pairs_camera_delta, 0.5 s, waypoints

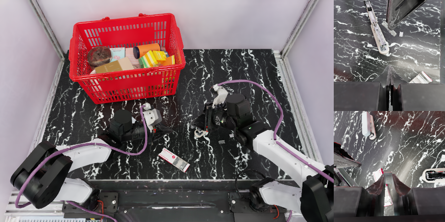R 107 39 908, -71 -19 68, 71 -15 69, 12. L 10 70 903, 95 -15 27, 28 81 -52, 0. Camera 957, -1 -51 -86

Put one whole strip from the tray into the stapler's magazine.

R: position x=+15 y=-12 z=+12 rotation rx=-18.1 ry=+15.1 rz=+14.5 grip=-4 | L: position x=+14 y=+24 z=+28 rotation rx=-2.1 ry=-10.1 rz=-5.8
